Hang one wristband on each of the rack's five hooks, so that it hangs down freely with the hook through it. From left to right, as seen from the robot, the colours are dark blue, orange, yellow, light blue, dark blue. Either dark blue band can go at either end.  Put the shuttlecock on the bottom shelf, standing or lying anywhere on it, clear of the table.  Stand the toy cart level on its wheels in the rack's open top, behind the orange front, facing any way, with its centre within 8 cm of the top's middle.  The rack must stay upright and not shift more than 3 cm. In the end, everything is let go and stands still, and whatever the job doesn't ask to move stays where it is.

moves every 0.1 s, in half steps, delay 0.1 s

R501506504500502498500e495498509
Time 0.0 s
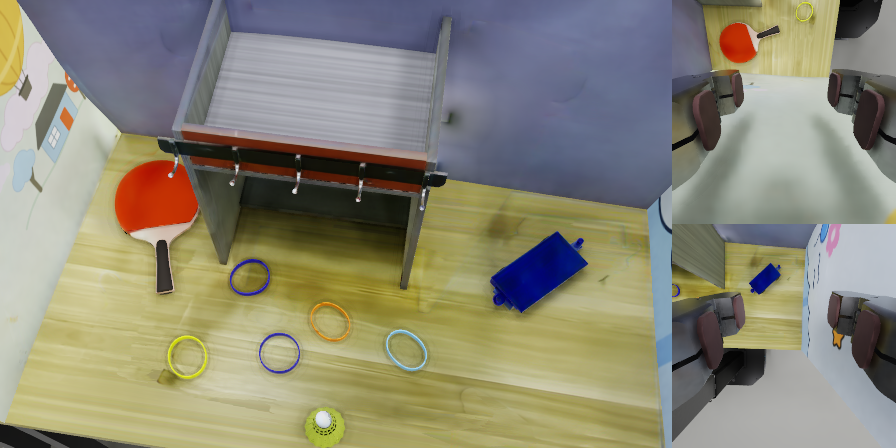C563 R600628314506595530599498486101e579529201 L392644358502600500485500401102e336569311

R507522521497510494500e483494533 L500504500
R510542537493518491500e467490566 L500504500
R509564547490522485500e453492592
R506584554489526483500e443498609 L500504500
R498600555489526481500e439508620 L500504500
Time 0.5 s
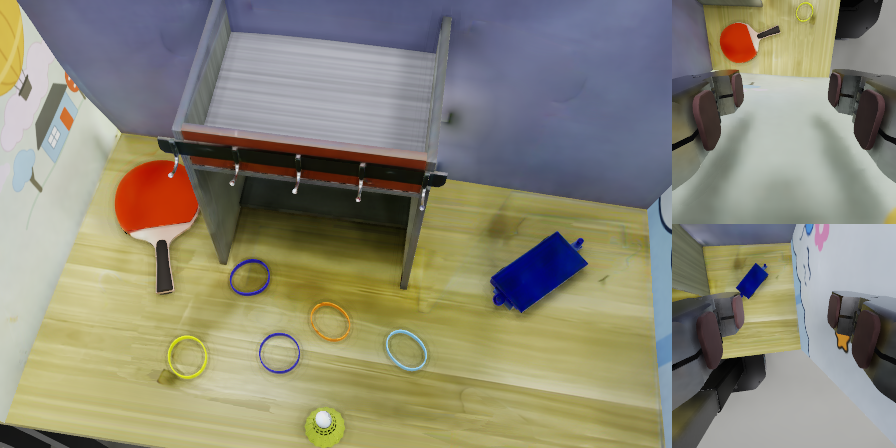C563 R601641323519596521594489467101e570529218 L392644358502600500485500401102e336569311

R489612550489524481500e437520623
R480622545491520481500e435530619
R475620534494514485500e441536604
R471606523494510489500e450538584
R474586514497508490500e461534564
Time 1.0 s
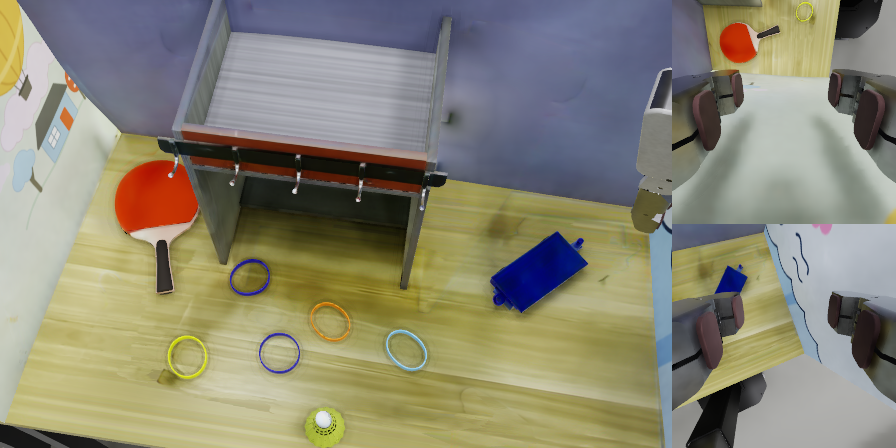C563 R597670333535593510582474450101e556534244 L393644358502600500485500401102e336569311

R483552509497502494500e477520538
R494522503e492508515
R501504504
hold
hold
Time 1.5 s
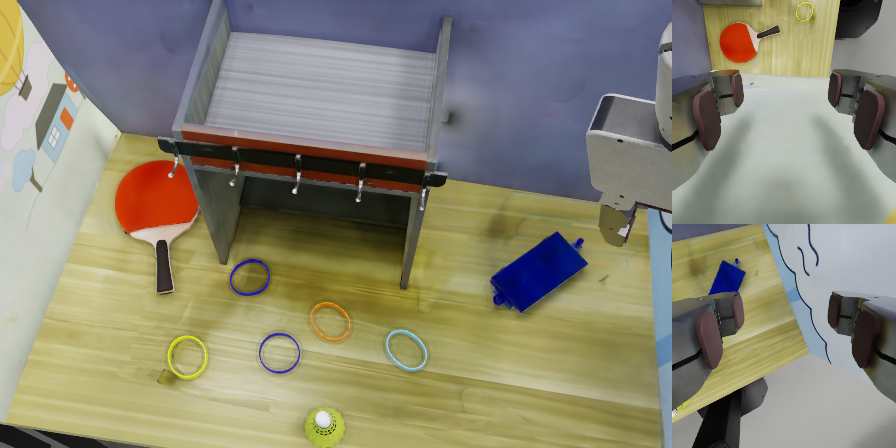C563 R594677334537592508581472449101e552538251 L393644358502600500484500401102e336569311

hold
R499500504
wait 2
R501506504502502500500e499502504
R507520517504506497500e501508520
R511540531506510497500e504516542
R510562543508512499500e507524558
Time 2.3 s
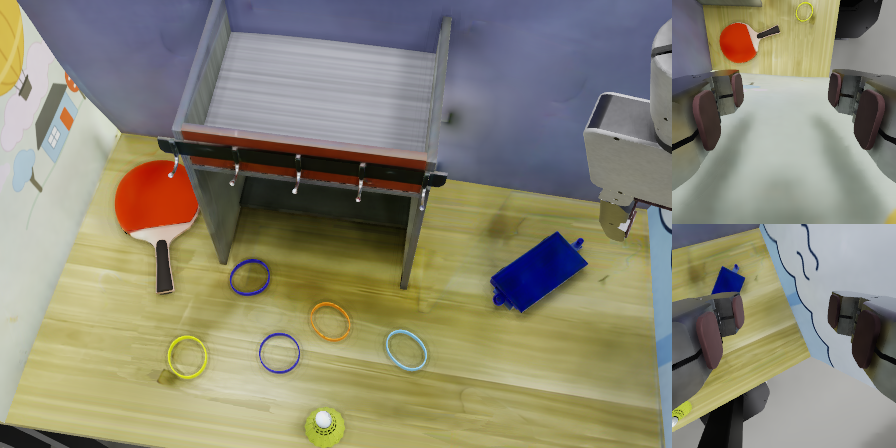C563 R596680337539592509579472445101e552540255 L393644358502600500484500401102e336569311

R511582549510516499500e507534572
R506600554512518498500e508544584
R498614555512518500500e509554588
R489628550513518504500e509564590
R480636543513518508500e509570586
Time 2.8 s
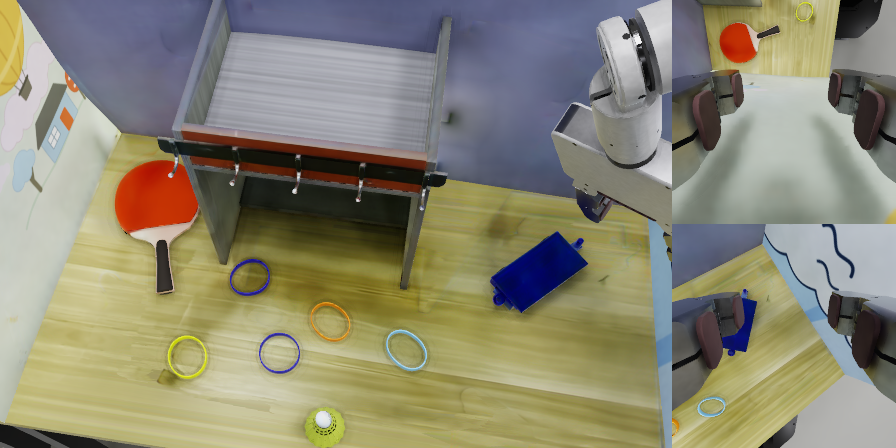C563 R597707354541590515567481428101e554552276 L393644358502600500484500401102e336569311

R471642535513518508500e508576580
R463642526512518510500e507580574
R456634515510514513500e507576562
R456618506510514513500e505568550
R457600498506512511500e504560538
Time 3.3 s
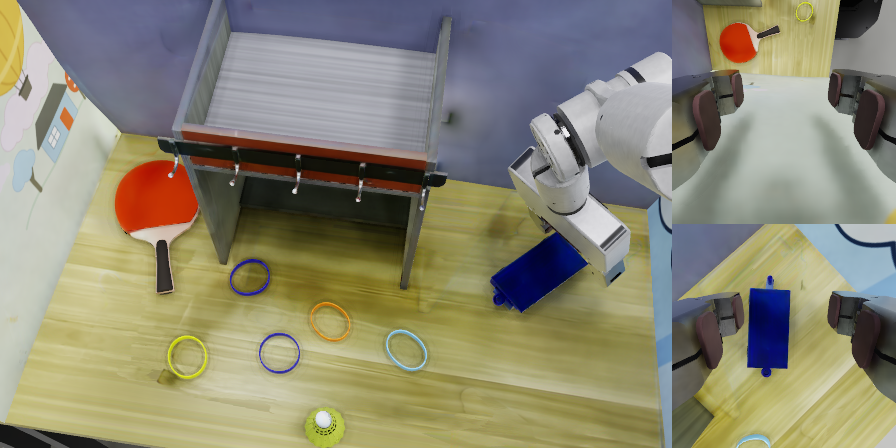C563 R588742361535592520555497417101e556570293 L393644358502600500484500401102e336569311

R466576491503508510500e502546528
R479544493503504506500e500524514
R493516495e499510506
R498504498
hold
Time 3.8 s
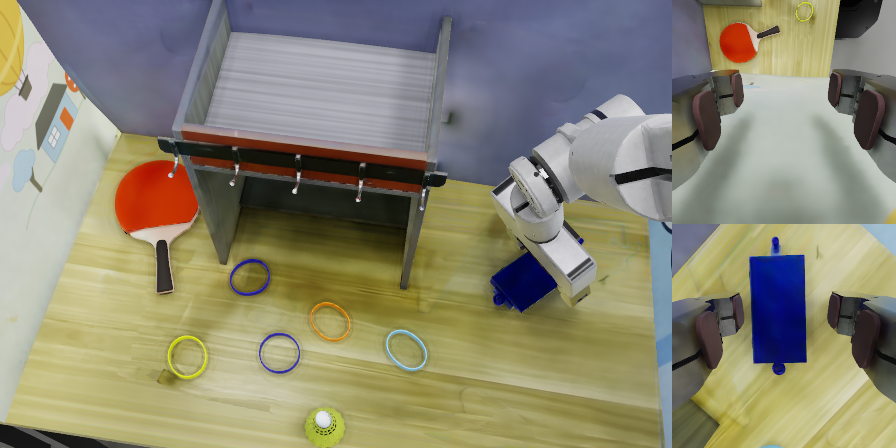C563 R583753361532592521552501415101e557578299 L393644358502600500484500401102e336569311

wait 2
R501510506
R502520512500498500500
R500524512498496500500
R502524514e521522517
R499514510e520512513
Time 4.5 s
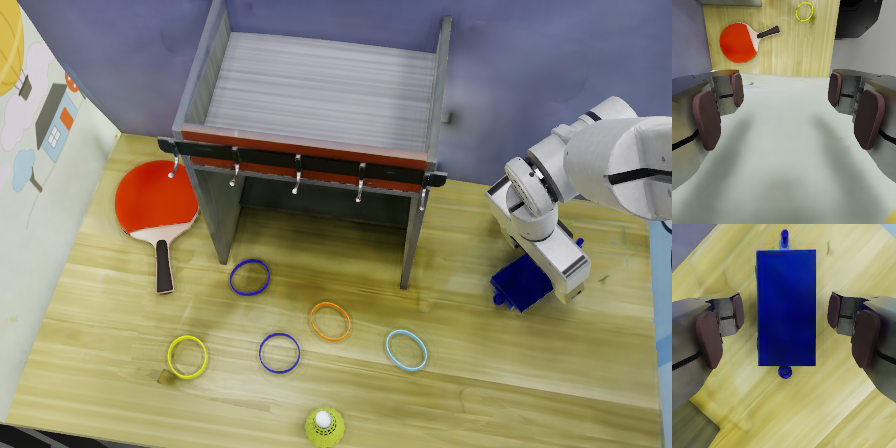C563 R583756363531593521554501416101e557581300 L393644358502600500484500401102e336569311

R500514500
R498520500
R500514500
R500512498
R500516500
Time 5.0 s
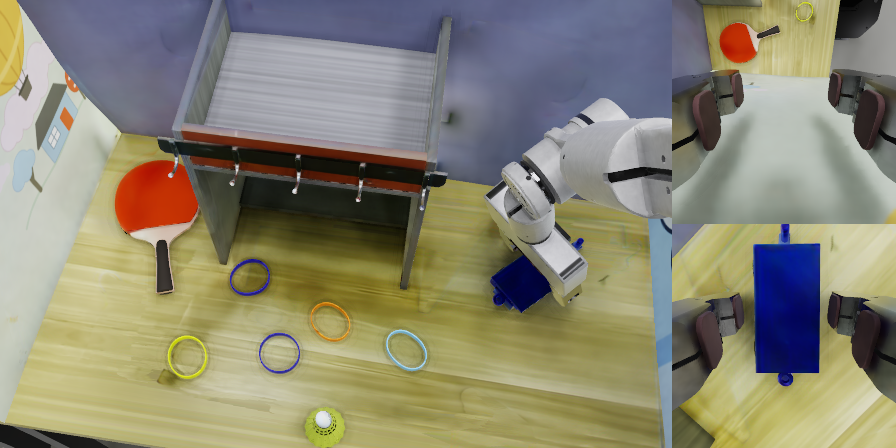C563 R583760364531593520554500416101e560585303 L393644358502600500484500401102e336569311

R500514500e515510508
R500512498e518508510
R498512498
R500506500500498500489
R500502500500498500489
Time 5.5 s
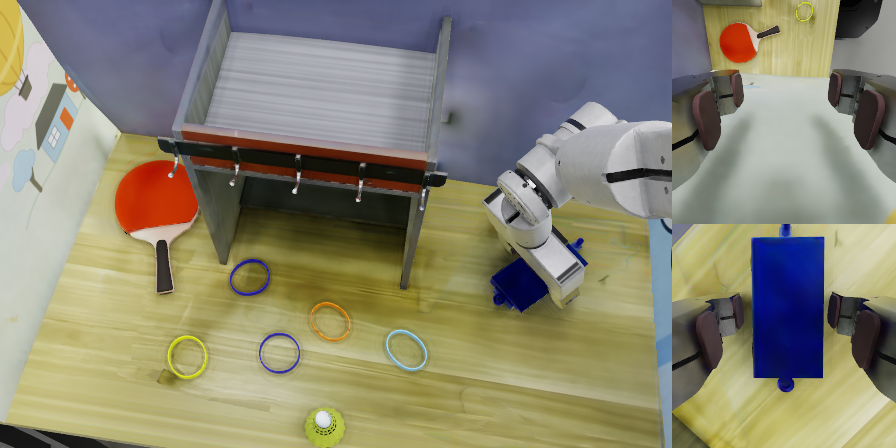C563 R583764364531593521554500416095e562588304 L393644358502600500484500401102e336569311

R500502500500500500487
R500502500500500500487
R500500500500500500489e513500504
R500500500500500500495e513500504
hold
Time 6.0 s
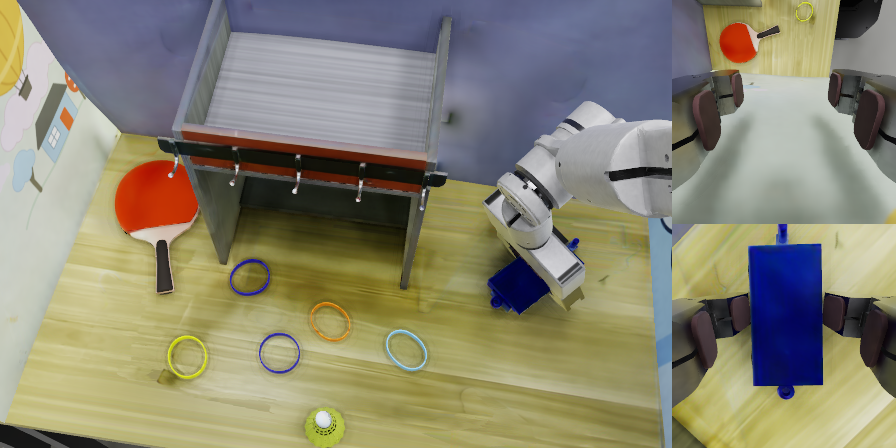C563 R583764364531593521555500416066e563588305 L393644358502600500484500401102e336569311

R500500500500500500509
hold
hold
hold
hold
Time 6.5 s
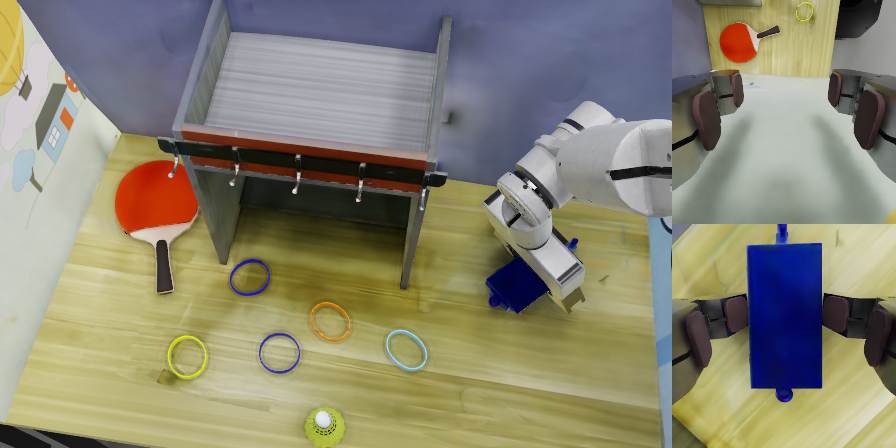C563 R583764364531593521555501416063e563588305 L393644358502600500484500401102e336569311

hold
R500498500
hold
R500490500
R502480500e518484499
R500478500e520482499
R496480501
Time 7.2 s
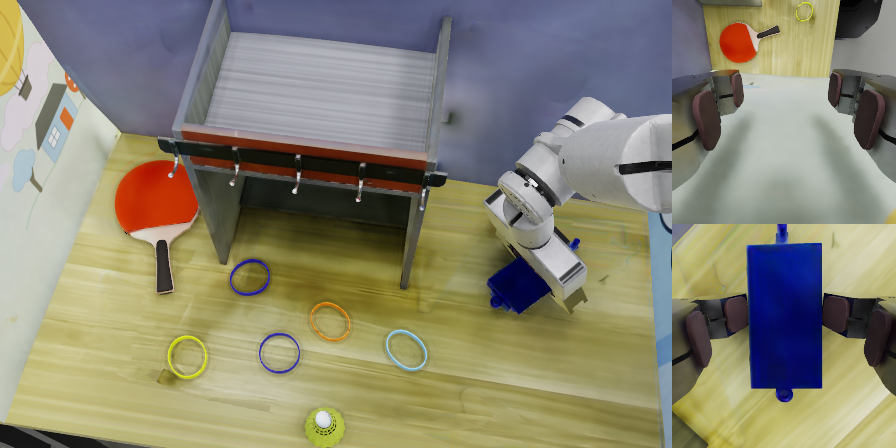C563 R583762363531593521555500416063e565586305 L393644358502600500484500401102e336569311

R500480500
R500478502
R500486502
R500496500
hold
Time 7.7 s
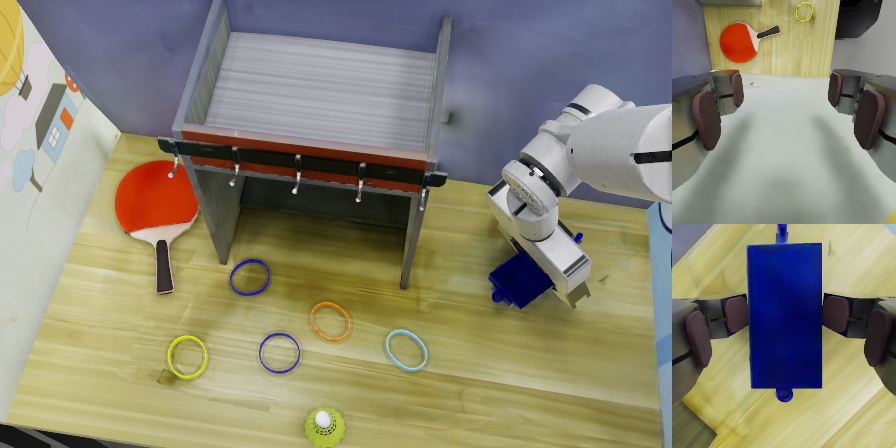C563 R583758363531593521554500416063e566583304 L393644358502600500484500401102e336569311

hold
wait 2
R499486504500498500500e503488495
R496448515500490500500e514462486
R490400530502482500500e530426469
R482354539502472500500e541398449
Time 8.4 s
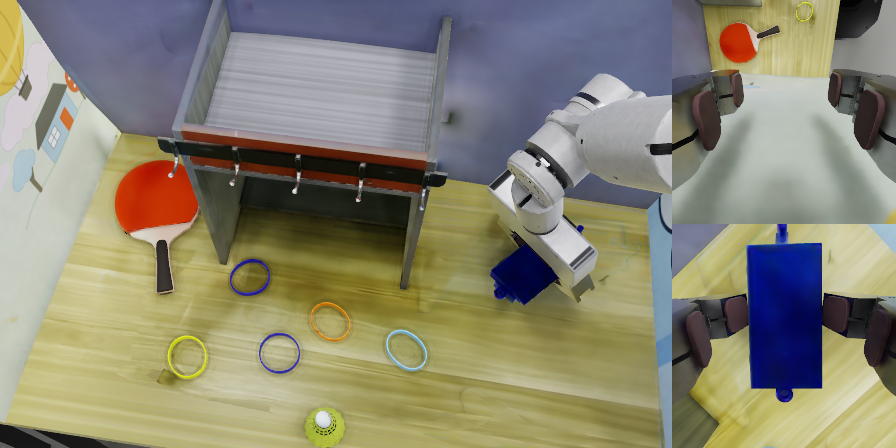C563 R582750365530593522559500419063e569576300 L393644358502600500484500401102e336569311

R468314543504462499500e550378426
R455286539508456499500e554370403
R442264533514450496500e555370381
R436258516515448494500e557384364
R433262500517446491500e553400355
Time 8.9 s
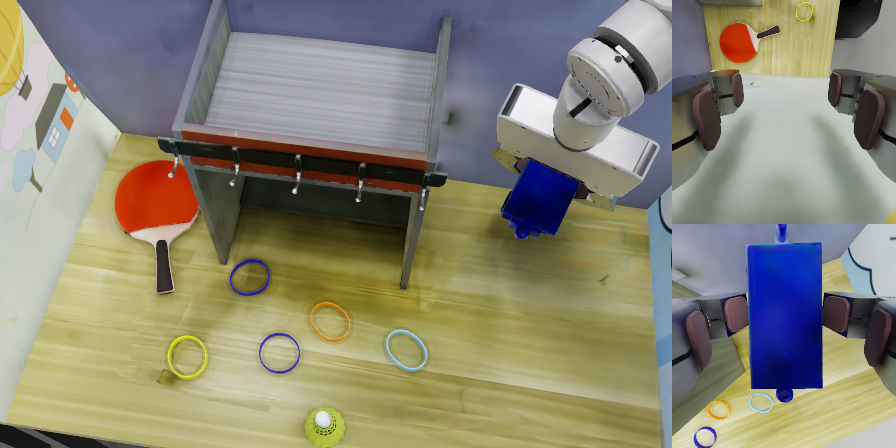C563 R571698373521590537587501450063e582546278 L393644358502600500484500401102e336569311

R440280489520448487500e548422357
R448314477520456485500e540444373
R456358478517466489500e530464401
R476416485509480493500e517482439
R491468493504494497500e505494477
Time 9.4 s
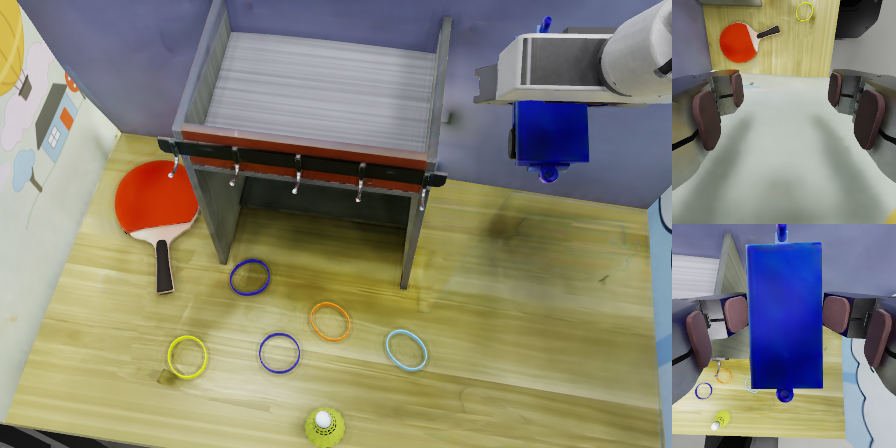C563 R557651369511582556599494489063e592530248 L393644358502600500484500401102e336569311

R498492500
hold
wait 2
R491502505500496498500e499502508
R469504521497488494500e495508533
R435508540493478493500e490520566
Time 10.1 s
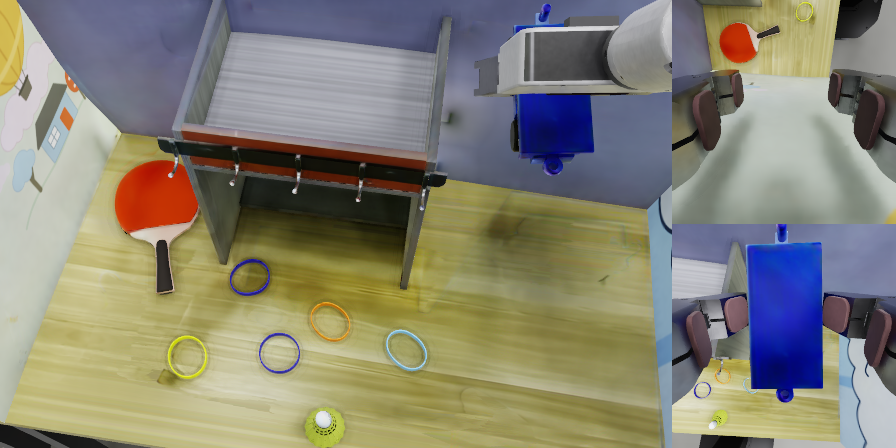C563 R555648371510581557599492494063e592531250 L393644358502600500484500401102e336569311

R405516555491468491500e484534593
R384528562489462492500e481548614
R367538558485460494500e476566625
R364548553484460500500e476580627
R368558540482462505500e477590619
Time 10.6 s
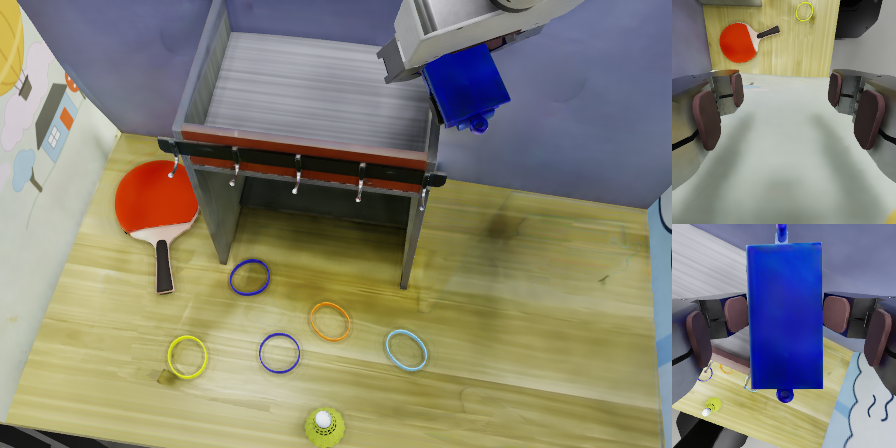C563 R524655387496587549594487531063e587544276 L393644358502600500484500401102e336569311

R383564531481468507500e476598609
R404566518481474509500e475596591
R427562511481480511500e480586570
R446554502485484508500e483568549
R472532502491492505500e490540528
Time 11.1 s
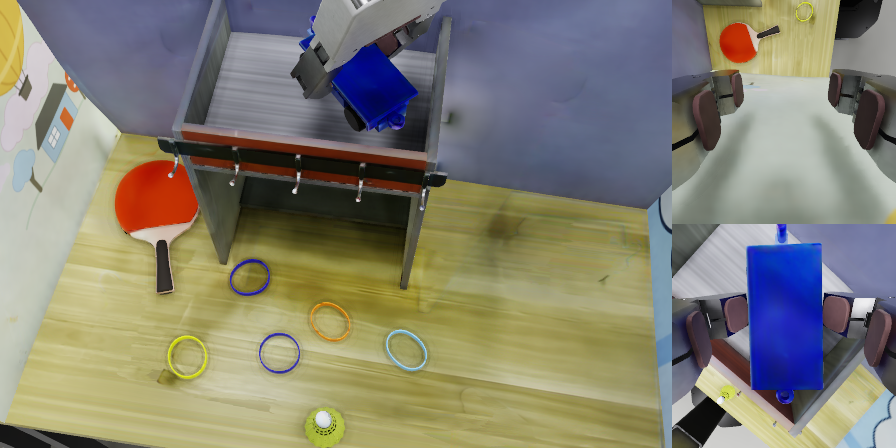C563 R503669392481592533585498553063e582564297 L393644358502600500484500401102e336569311

R487514496e498516510
hold
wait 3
R498508502
R497518505
R499520504
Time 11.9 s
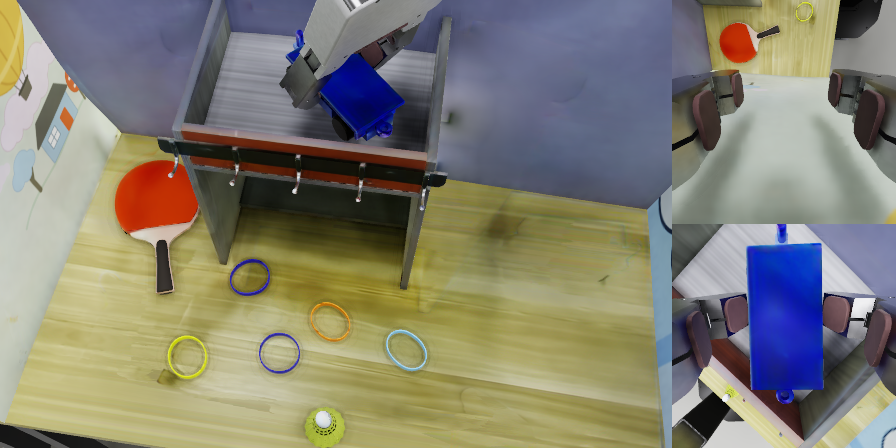C563 R499673391478593530583502555063e580569300 L393644358502600500484500401102e336569311

R496520503e489490494
R496520503e486488490
R509524507
R501522504
R500524500
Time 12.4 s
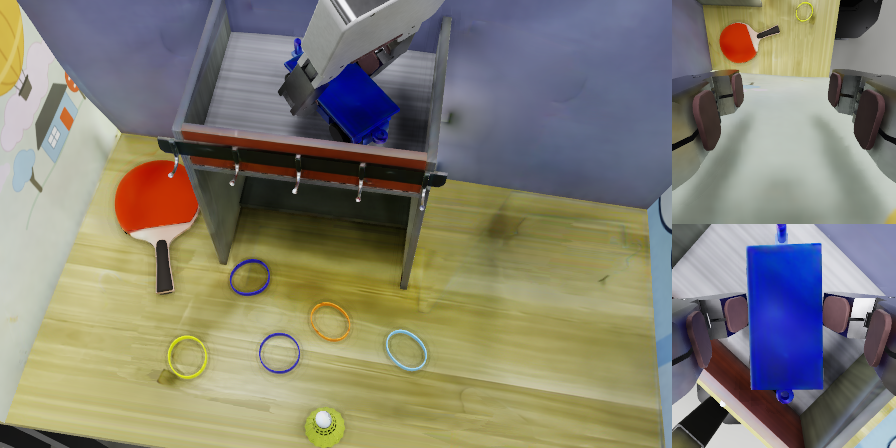C563 R499678393479593530584502555063e578569300 L393644358502600500484500401102e336569311

R500520500
R500514500
R500508500e497492494
R502506500e495490493
R504504499502500500528
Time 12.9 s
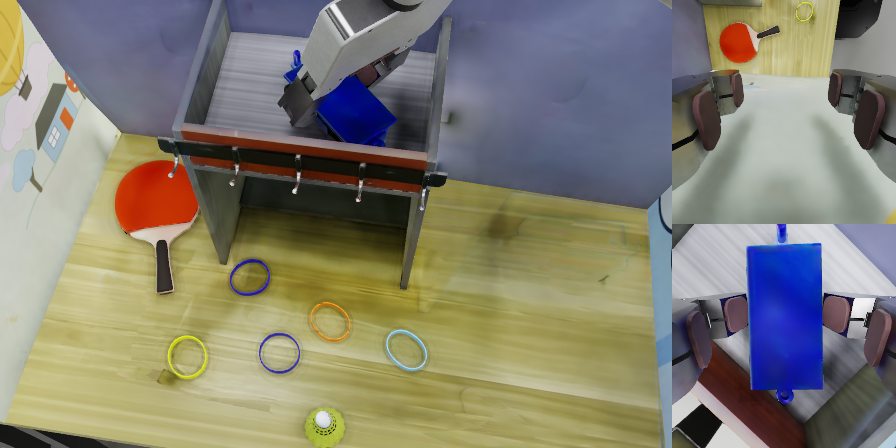C563 R499683392479593529584502555063e578570301 L393644358502600500484500401102e336569311

R502504500502500500528
R502500500500500500522
R500494502500500500515
R502484500500500500505
R503478495
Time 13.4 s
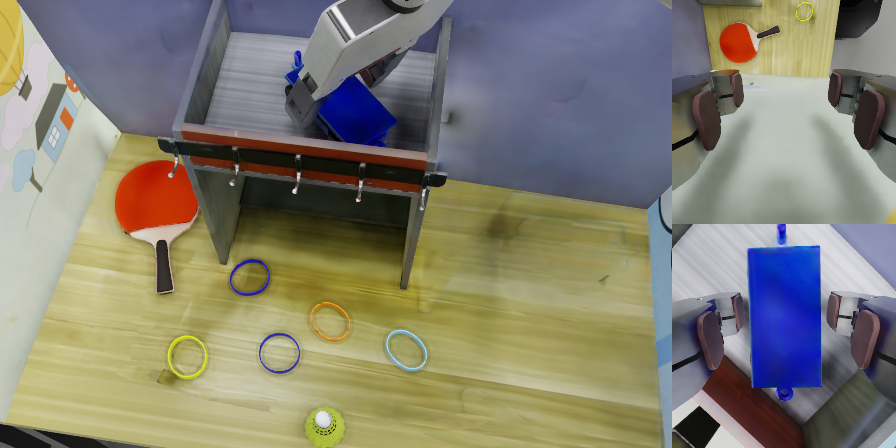C563 R499682392479593530583501555101e578569300 L393644358502600500484500401102e336569311

R503474495
R503474495
R503474495
R505474495
R503474495
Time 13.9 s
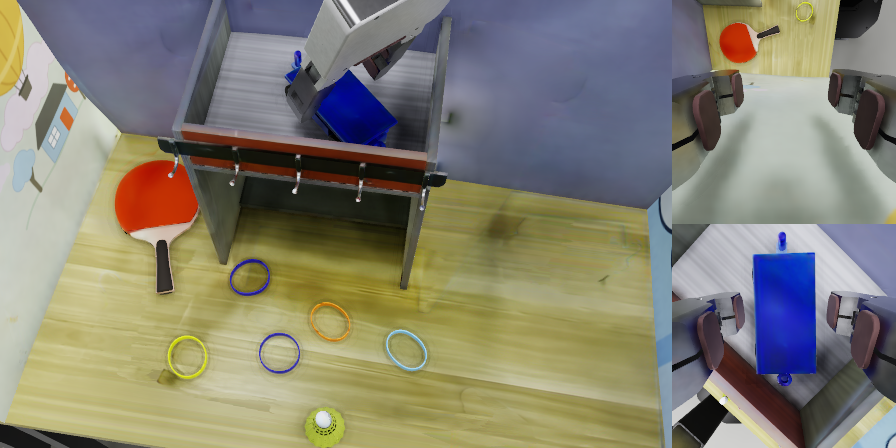C563 R500675391479593530583501555101e579566298 L393644358502600500484500401102e336569311

R503474495
R503474495
R503474495
R502484498
R502494500e493494495
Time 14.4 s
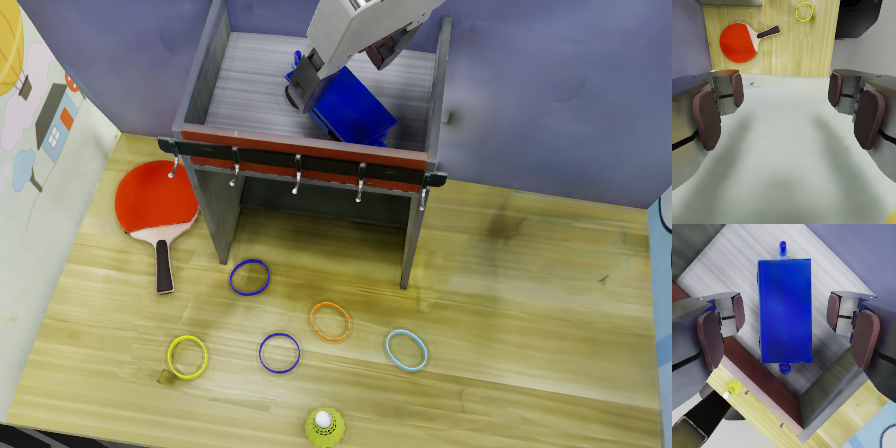C563 R501669390479593530583501555101e579563296 L393644358502600500484500401102e336569311

Re491496495
hold
hold
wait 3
R495498491e493498497
R480492462496504501500e492486487
